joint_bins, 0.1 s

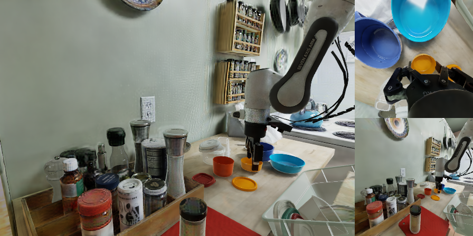R joints -1 6 17 -155 -6 160 -20, 386 116 20, -1 -1 -100, -65 76 0, 76. Camera 79 774 332, 73 -66 -20, -67 -74 1

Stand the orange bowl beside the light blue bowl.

127 128 128 128 128 128 128 104
